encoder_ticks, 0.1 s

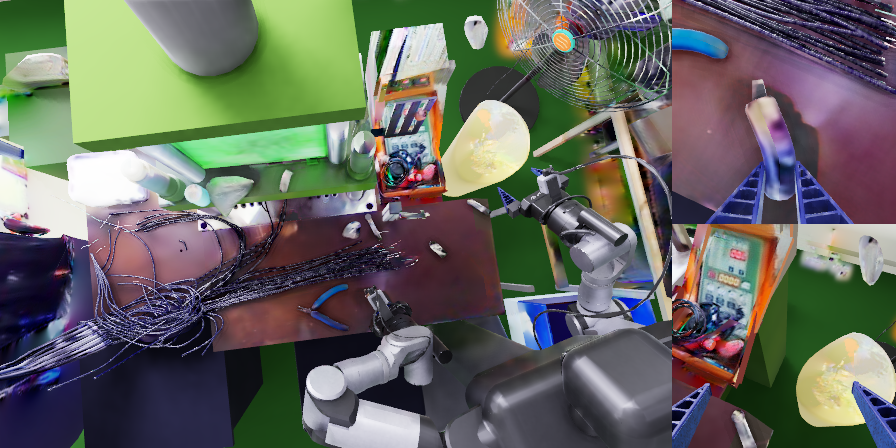R joints -10 -7 -8 -138 -14 88 -93, 435 -229 204, 79 10 -60, 13 -99 0, 103. L joints -64 71 -102 -142 21 76 -29, 253 229 56, 41 8 -91, 19 -98 0, 23. Camera 407 302 1316, 10 -4 -99, -39 -92 0
1931,1963,1962,476,1887,3049,991,103,1316,2853,890,432,2288,2910,1720,23

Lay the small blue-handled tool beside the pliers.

1931,1963,1962,476,1887,3049,991,103,1332,2873,874,441,2260,2879,1727,0
